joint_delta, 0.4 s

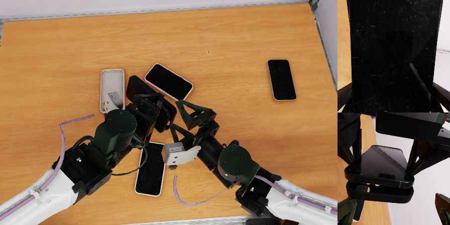R joints 52 73 22 44 15 -71, 271 -40 201, 81 58 -12, 27 -18 95, 91. L joints -46 80 46 5 -7 -95, 303 16 187, 69 -54 -49, 38 -31 87, 75. Camera 58 -6 816, 35 -2 -94, -7 -100 -1

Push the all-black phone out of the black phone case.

R498507510504494529501 L493514494573409502485
